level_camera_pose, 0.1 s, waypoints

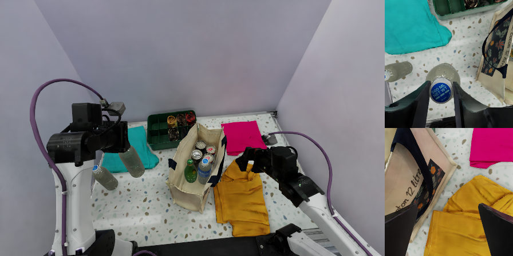R 217 669 362, -36 48 80, 92 32 22, 85. L -260 522 346, 7 74 67, 100 -2 -8, 30. Camera 901, -2 78 62, 100 2 0
R554667341464548580592532522085 L435630337507574567600498492030

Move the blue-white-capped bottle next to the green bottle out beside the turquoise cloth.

L425633342498559581600501502000
